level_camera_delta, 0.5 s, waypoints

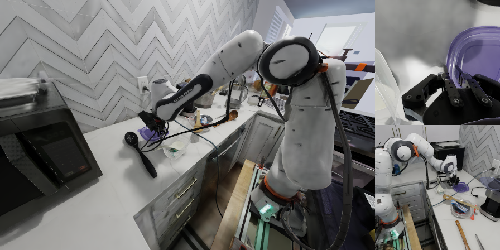R -145 462 595, -9 99 11, -65 -14 75, 20. Camera 480, 3 53 85, 100 -6 0

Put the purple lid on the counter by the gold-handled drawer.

R498500501500500500517
